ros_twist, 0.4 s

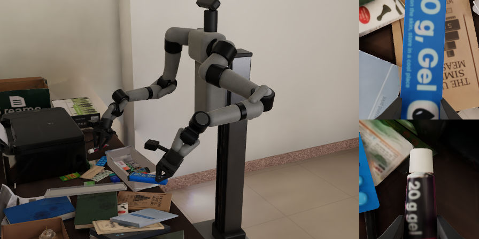R 541 -86 50, 43 35 -83, 64 -77 1, 25. L 402 435 126, 42 -32 -85, -60 -80 0, 27. Base. Camera 776 1715 832, -31 -89 -34, -94 33 0

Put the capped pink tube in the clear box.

right_twist: {linear: {x: -0.087, y: 0.094, z: 0.143}, angular: {x: 0.06, y: 0.20, z: 0.60}}
right_gripper: {position: 0.020}
left_twist: {linear: {x: 0.000, y: 0.000, z: 0.000}, angular: {x: 0.00, y: 0.00, z: 0.00}}
left_gripper: {position: 0.021}
cmd_vel: {linear: {x: 0.000, y: 0.000}, angular: {z: -0.002}}
